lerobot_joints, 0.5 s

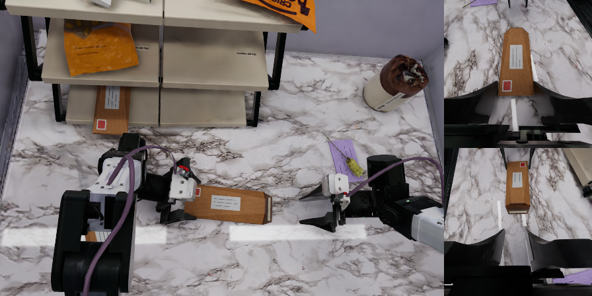R joints 12 100 47 -10 -58 -57, 301 -108 57, 7 88 -46, 100 -9 -2, 47. L joints -3 125 69 -43 71 99, 331 143 18, -11 -94 -33, -99 11 0, 80. Camera 144 210 858, 35 -15 -92, -3 -99 15
{"right_j1.pos": 11.7, "right_j2.pos": 99.7, "right_j3.pos": 47.5, "right_j4.pos": -9.5, "right_j5.pos": -58.1, "right_j6.pos": -57.0, "right_grip.pos": 45, "left_j1.pos": -3.0, "left_j2.pos": 124.5, "left_j3.pos": 69.3, "left_j4.pos": -43.4, "left_j5.pos": 71.2, "left_j6.pos": 99.3, "left_grip.pos": 76}

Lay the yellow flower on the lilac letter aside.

{"right_j1.pos": 10.8, "right_j2.pos": 97.5, "right_j3.pos": 47.9, "right_j4.pos": -11.5, "right_j5.pos": -59.0, "right_j6.pos": -58.5, "right_grip.pos": 46, "left_j1.pos": -3.2, "left_j2.pos": 123.4, "left_j3.pos": 69.1, "left_j4.pos": -42.5, "left_j5.pos": 69.3, "left_j6.pos": 97.8, "left_grip.pos": 64}
